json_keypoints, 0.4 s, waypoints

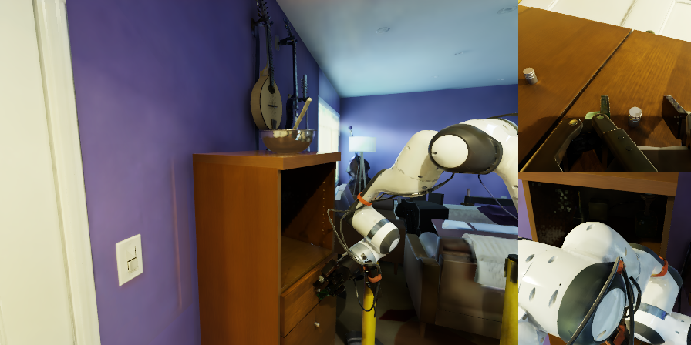R 543 24 152, 36 83 -42, -2 46 89, 53. Camera 129 704 642, 70 -70 -12, -71 -70 -2
{"arm": {"points": [499.9, -75.7, 202.5, 543.6, 7.1, 119.1, 542.1, 41.0, 184.1]}}

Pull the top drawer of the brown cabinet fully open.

{"arm": {"points": [499.0, -75.4, 203.9, 541.8, 19.9, 144.0, 541.5, 29.1, 161.7]}}
